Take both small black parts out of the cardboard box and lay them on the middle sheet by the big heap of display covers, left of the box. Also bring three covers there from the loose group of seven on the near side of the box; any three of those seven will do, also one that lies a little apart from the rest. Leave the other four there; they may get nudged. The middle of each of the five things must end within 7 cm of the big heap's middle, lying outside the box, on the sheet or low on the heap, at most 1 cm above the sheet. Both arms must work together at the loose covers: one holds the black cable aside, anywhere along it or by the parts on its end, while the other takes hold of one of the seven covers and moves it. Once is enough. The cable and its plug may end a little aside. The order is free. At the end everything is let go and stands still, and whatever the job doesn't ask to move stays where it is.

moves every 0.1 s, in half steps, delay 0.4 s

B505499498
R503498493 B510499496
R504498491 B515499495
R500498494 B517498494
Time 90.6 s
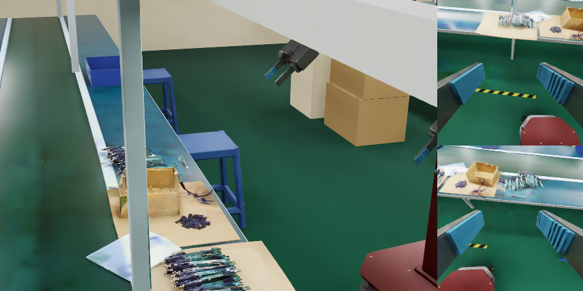C520 R547635788430568477465495593074e656595835 L632649618431567473462498593075e747598658 E500547

R500498494 B518498494
R502500494 B518497494
B518497494
B518497494
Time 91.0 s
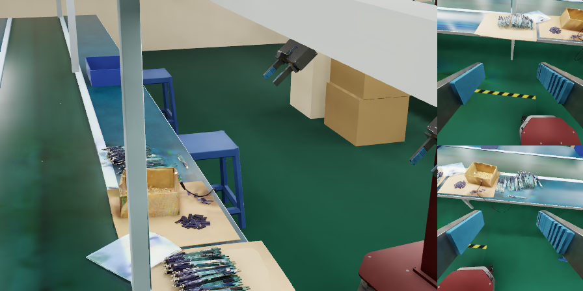C520 R544635788430568478465495594074e654595834 L629649617430567473463498593075e744598657 E500547

B518498494
B517498494
B517498494
B517497494
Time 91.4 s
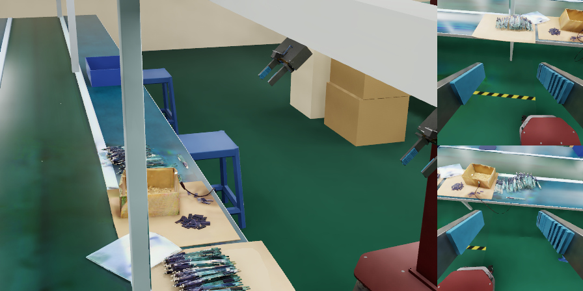C520 R540635789430568478467495594074e651595834 L622649617430567474464499593075e738598655 E500547

B518497494
B518497494
B518498494
B518498494
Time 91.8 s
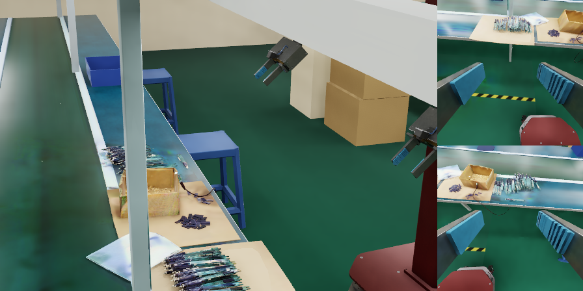C520 R536635790430568479468496595074e647595833 L616649616430567475465499594075e732598654 E500547

B518498495
B518497494
B518497494
B518497494
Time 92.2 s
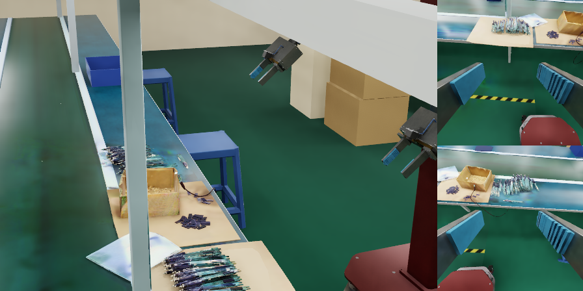C520 R532635790429568480469496595074e644595832 L610649616430567476466499594075e726598652 E500547

B517498494
B517498494
B517498494
B518497494
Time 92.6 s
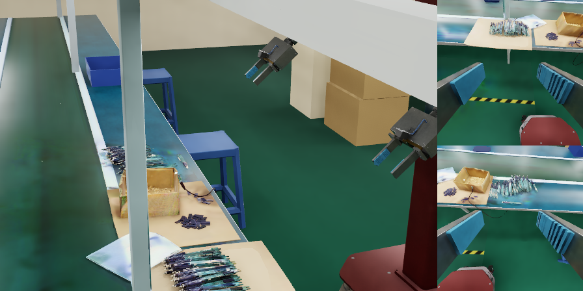C520 R528635791429568481470496595074e640595831 L604649616429567477467499595075e720598650 E500547

B518497494
B518497494
B518498494
B518498494
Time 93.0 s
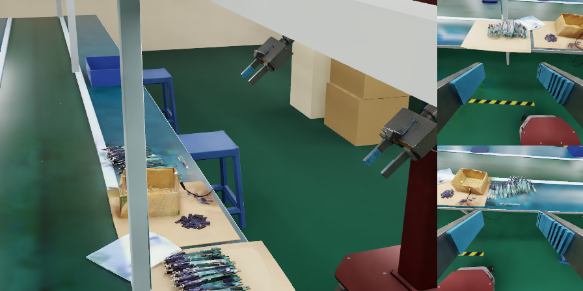C520 R524635792429568482471496596074e636595831 L598649616429567478469499595075e715598649 E500547

B518498494
B518497494
B518497494
B518497495
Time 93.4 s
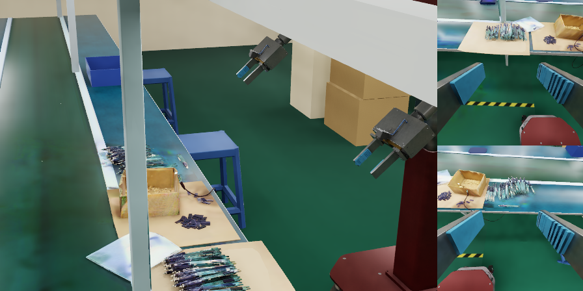C520 R520635793429568483472496596074e633595830 L591649616429567478470499595075e709598647 E500547

B518498494
B518498494
B517498494
B517497494
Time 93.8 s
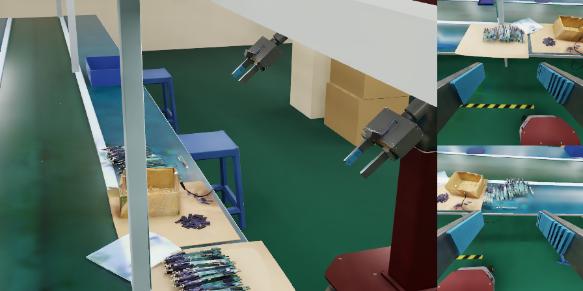C520 R516635794429568484474496596074e629595830 L585649616428567479471499596075e703598646 E500547

B517497494
B518497494
B518498494
B518498494
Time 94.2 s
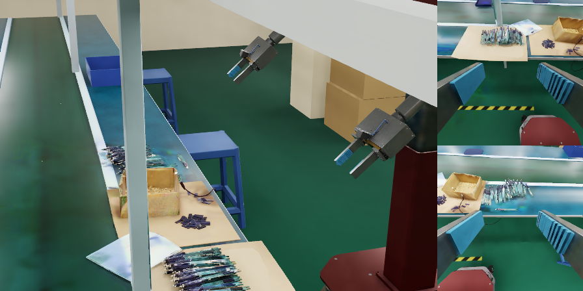C520 R512635794428568484475496597074e625595829 L579649616428567480472499596075e697598644 E500547

B518498494
B518497494
B518497494
B518497494
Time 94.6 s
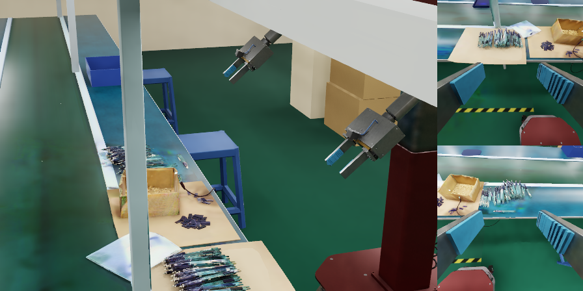C520 R508635795428568485476496597074e622595829 L573649616428567481473499596075e691598643 E500547

B518498494
B518498494
B518498494
B518498494
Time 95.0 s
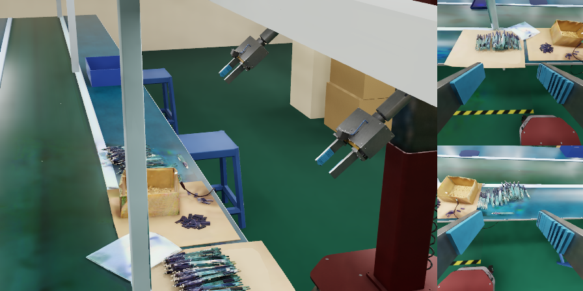C520 R503635796428568486477496597074e618595829 L566649616428567482474499597075e685598642 E500547

B517497494
B517497494
B517497494
B518498494
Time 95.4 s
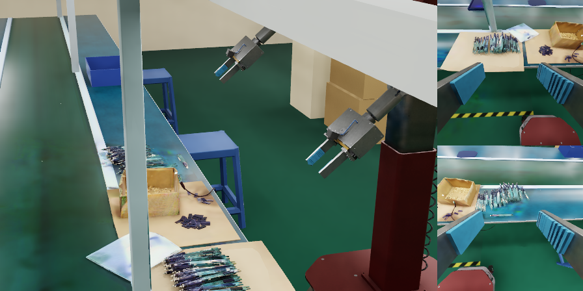C520 R499635797428568487478496598074e615595828 L560649617428567483476499597075e679598641 E500547

B518498494
B518498494
B518498494
B518497494
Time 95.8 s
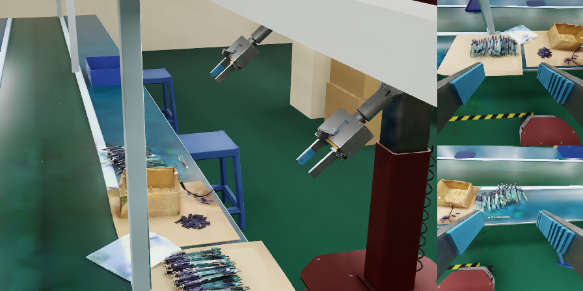C520 R496635799428568488480496598074e611595828 L554649617427567484477499597075e673598640 E500547

B518497494
B518497494
B518498494
B518498494
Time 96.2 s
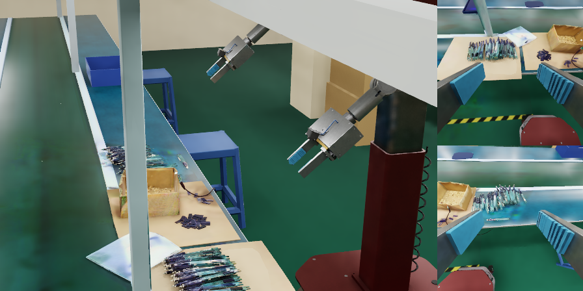C520 R492635800428568489481496598074e607595828 L548649617427567485478499598075e667598639 E500547

B518498494
B518498495
B518497495
B518497494
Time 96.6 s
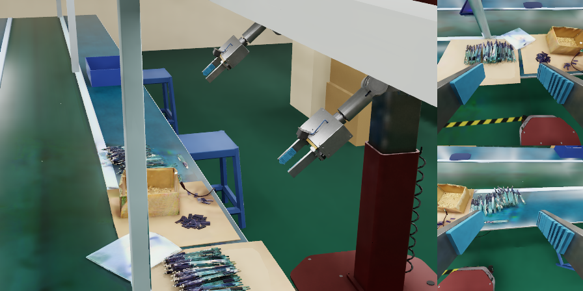C520 R487635801427568490482496598074e604595828 L541649618427567486479499598075e661598638 E500547

B518497494
B518498494
B518498494
B518498494
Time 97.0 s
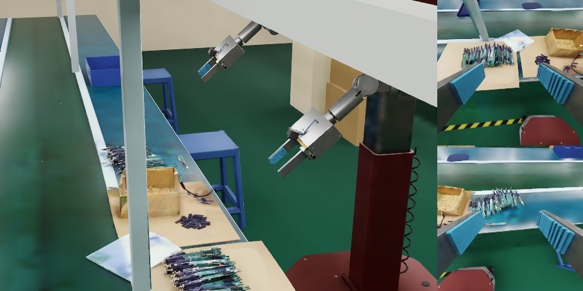C520 R483635802427568491483496598074e600595827 L535649619427567486480499598075e656598637 E500547

B518498494
B518497494
B518497494
B518497494
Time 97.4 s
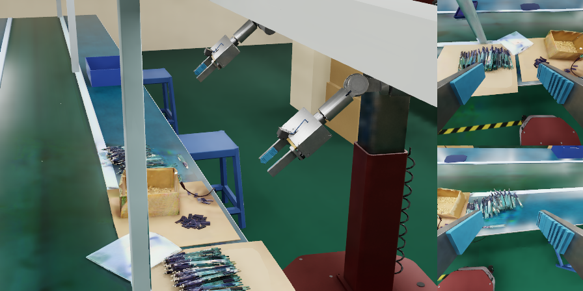C520 R479635804427568492484496599074e596595827 L528649619427567487482499598075e649598636 E500547

B518498494
B518498494
B517498494
B518498494
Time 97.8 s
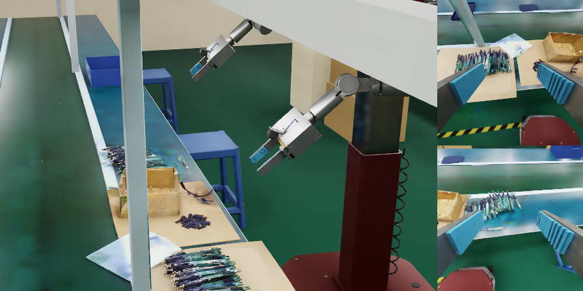C520 R475635805427568492486496599074e593595827 L523649620426567488483499598075e643598635 E500547

B517497494
B518497494
B518497494
B518498494
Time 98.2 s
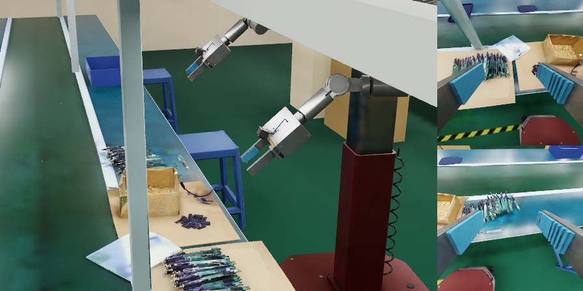C520 R471635807427568493487496599074e589595827 L516649621426567489484499599075e637598635 E500547

B518498494
B518498494
B518498494
B518498494
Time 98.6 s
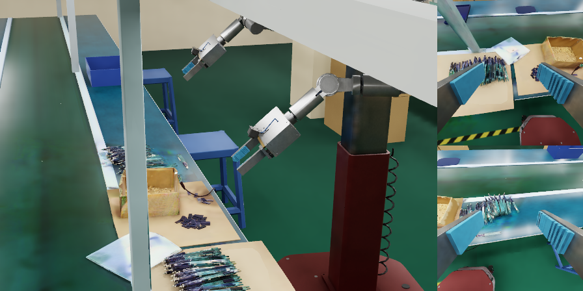C520 R468635808427568494488496599074e585595827 L511649622426567490485499599075e631598634 E500547

B518498494
B518497494
B518497494
B518497494
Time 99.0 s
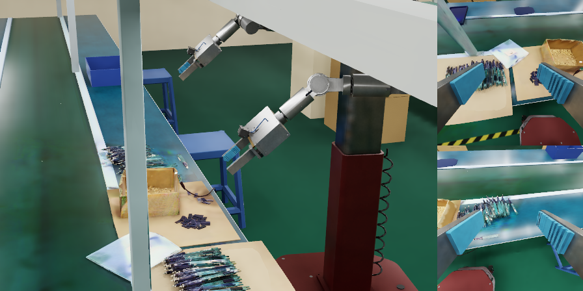C520 R464635809427568495489496599074e582595827 L504649623426567491486499599075e625598634 E500547

B518498494
B518498494
B518498494
B518498494
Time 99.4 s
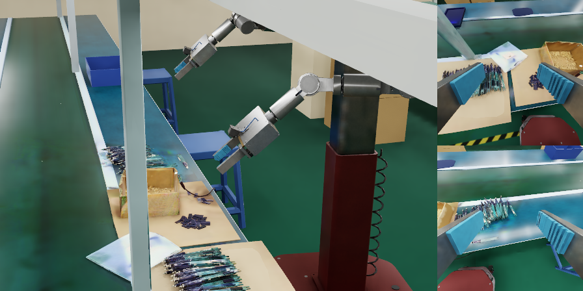C520 R460635811427568496490496599074e578595827 L498649624426567492488499599075e619598633 E500547

B518498494
B518498494
B518497494
B518497494
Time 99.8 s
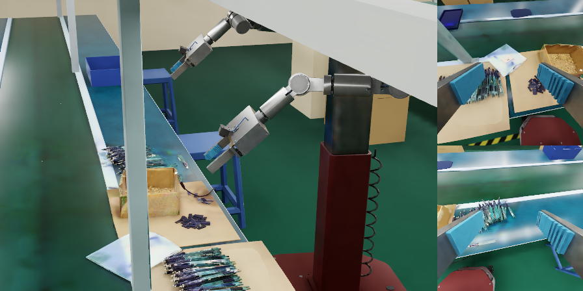C520 R456635813427568497492496600074e574595828 L492649625426567493489499599075e613598633 E500547

B518497494
B518498494
B518498494
B518498494
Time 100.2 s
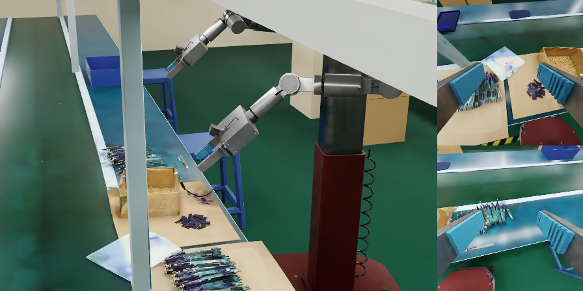C520 R452635814427568498493496600074e571595828 L486649627426567494490499600075e607598633 E500547

B518498494
B518498494
B518498494
B518497495
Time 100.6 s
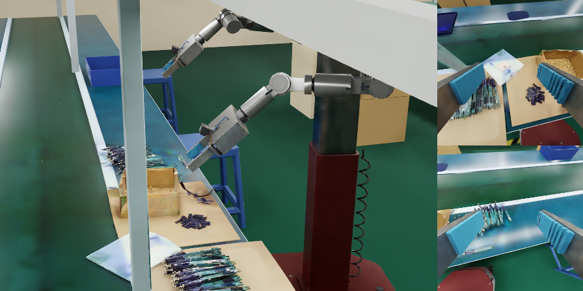C520 R449635816427568499494496600074e567595828 L480649628426567495491499600075e601598633 E500547

B518497494
B518497494
B518498494
B518498494
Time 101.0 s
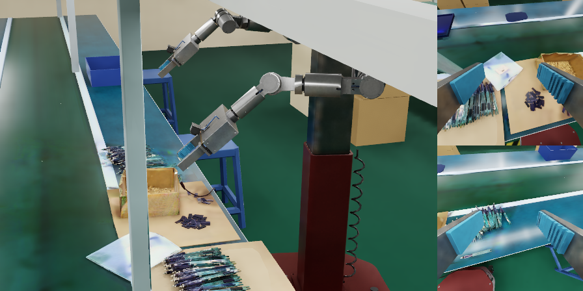C520 R445635818427568500495496600074e564595828 L474649629426567495493499600075e595598633 E500547

B517498494
B518498494
B518498494
B518498494
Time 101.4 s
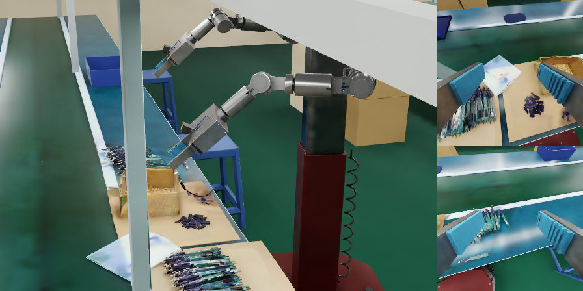C520 R440635820427568501497496600074e559595829 L467649631426567496494499600075e588598633 E500547

B518497494
B518497494
B518497494
B518498494
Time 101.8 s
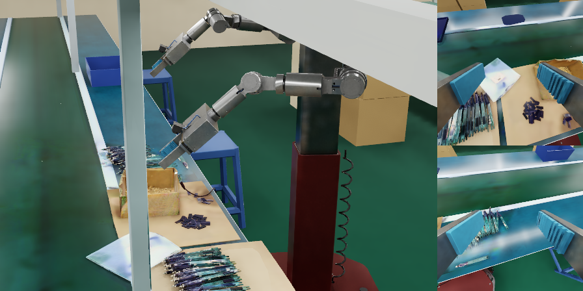C520 R437635821427568501498496600074e556595829 L461649632426567497495499600075e583598633 E500547

B518498494
B518498494
B518498494
B518498494
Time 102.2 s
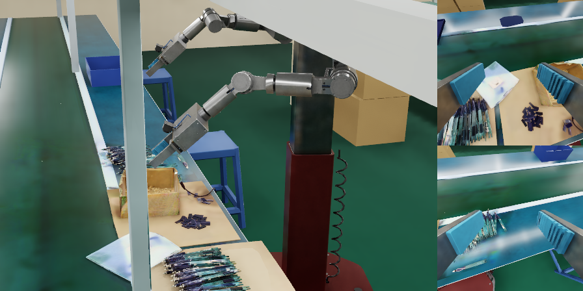C520 R434635824427568502499496600074e553595830 L455649634426567498496499600075e577598633 E500547

B518498495
B518498494
B518498494
B518497494
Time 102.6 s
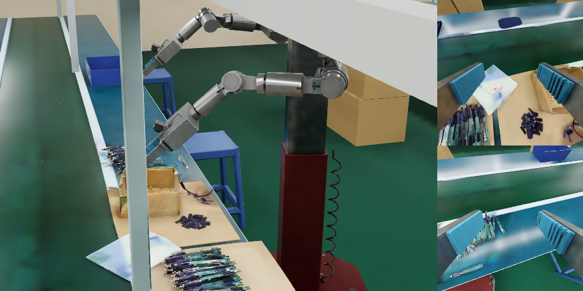C520 R429635826427568503500496600074e549595830 L449649636425567499498499600075e570598633 E500547

B518497494
B518497494
B518498494
B518498494
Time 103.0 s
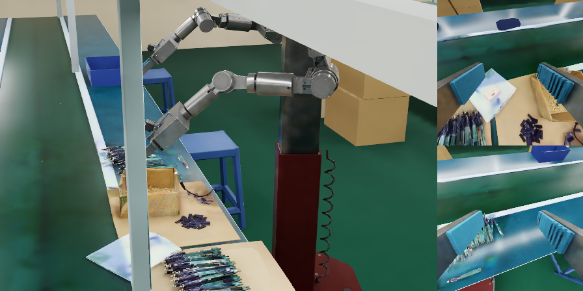C520 R426635827427568504501496600074e545595831 L443649637425567500499499600075e565598633 E500547

B518498494
B518498494
B518498494
B518498494
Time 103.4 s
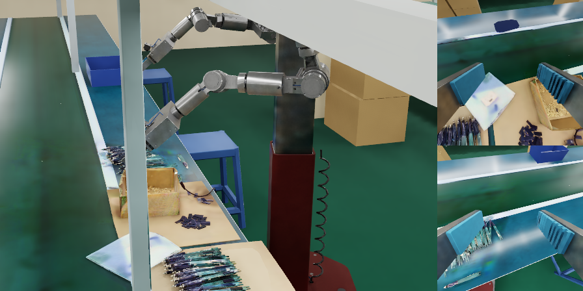C520 R423635829427568505503496600074e542595831 L437649639425567501500499600075e559598634 E500547

B518498494
B518498494
B513498496
B508498498
